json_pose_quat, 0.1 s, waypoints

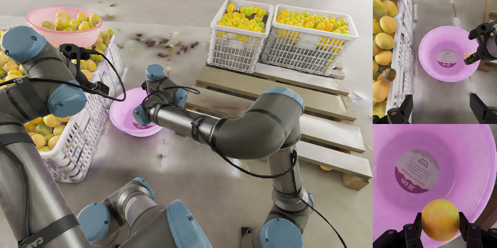R 555 194 151, 19 9 -98, 49 -87 2, 57. L 372 366 434, 49 1 -87, 1 -100 0, 88. Camera -117 5 911, 63 3 -78, 8 -100 2
{"right": {"position": [0.555, 0.194, 0.151], "rotation": [0.019, -0.962, -0.252, -0.106], "gripper": 0.057}, "left": {"position": [0.372, 0.366, 0.434], "rotation": [0.004, -0.968, -0.007, -0.251], "gripper": 0.088}}

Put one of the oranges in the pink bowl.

{"right": {"position": [0.551, 0.254, 0.071], "rotation": [0.024, -0.961, -0.254, -0.110], "gripper": 0.019}}
